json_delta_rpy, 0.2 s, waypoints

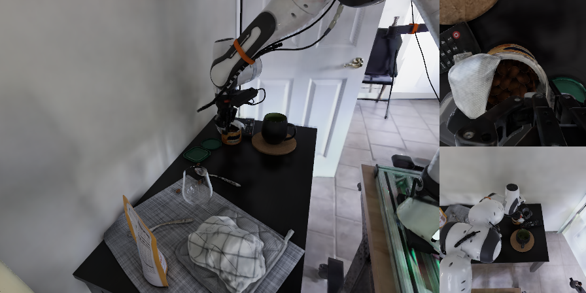R 634 -229 63, 0 0 -100, 26 96 0, 10. Camera 313 567 545, 34 -77 -54, -92 -38 -3

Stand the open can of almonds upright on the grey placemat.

{"arm": {"position": {"x": -1.7, "y": 0.2, "z": 46.2}, "rotation": {"roll": 0.0, "pitch": 0.1, "yaw": 0.1}, "grip": 0.00}}
